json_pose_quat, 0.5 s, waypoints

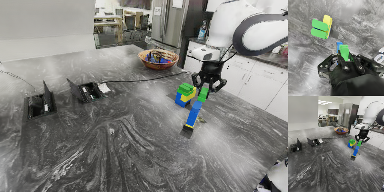R 428 -8 149, -3 -1 -100, -100 -3 3, 31. Camera 383 568 488, 43 -69 -58, -83 -55 4
{"arm": {"position": [0.428, -0.008, 0.149], "rotation": [0.013, 0.718, -0.696, -0.007], "gripper": 0.031}}

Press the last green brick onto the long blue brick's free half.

{"arm": {"position": [0.434, -0.006, 0.140], "rotation": [0.001, 0.721, -0.693, -0.001], "gripper": 0.000}}
